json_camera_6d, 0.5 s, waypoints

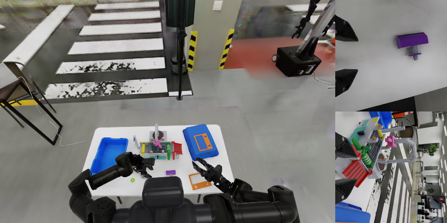R 193 344 1124, -62 -42 66, 77 -48 41, 36. L -126 465 1225, 41 63 66, -12 75 -65, 49. Camera 1304, -2 -64 -77
{"right": {"position": [0.193, 0.344, 1.124], "rotation": [-0.142, -0.768, -0.624, 0.775, -0.479, 0.413], "gripper": 0.036}, "left": {"position": [-0.126, 0.465, 1.225], "rotation": [0.903, -0.194, -0.384, -0.116, 0.751, -0.650], "gripper": 0.049}}

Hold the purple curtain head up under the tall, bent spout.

{"right": {"position": [0.167, 0.371, 1.147], "rotation": [-0.173, -0.403, -0.899, 0.319, -0.886, 0.336], "gripper": 0.056}, "left": {"position": [-0.231, 0.478, 1.208], "rotation": [0.934, 0.178, -0.310, -0.337, 0.733, -0.591], "gripper": 0.053}}
